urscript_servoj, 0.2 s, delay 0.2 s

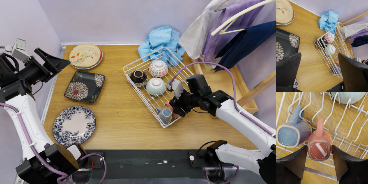R joints 27 66 45 -35 -15 -26, 228 -153 113, 36 48 -80, 83 -55 5, 54. L joints 35 66 68 -29 57 -23, 314 345 326, 87 -41 -27, -11 -70 71, 86. Camera -111 42 853, 49 -1 -87, -1 -100 0
servoj([0.4786, 1.1491, 0.7878, -0.6106, -0.2532, -0.4549]) # right
rq_move(94) # right
servoj([0.6084, 1.1604, 1.1825, -0.5043, 0.9954, -0.4067]) # left
rq_move(2) # left

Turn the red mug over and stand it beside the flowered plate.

servoj([0.4336, 1.1258, 1.0666, -0.8677, -0.3410, -0.4225]) # right
rq_move(214) # right
servoj([0.4849, 1.2025, 1.1818, -0.5866, 1.0620, -0.5304]) # left
rq_move(0) # left
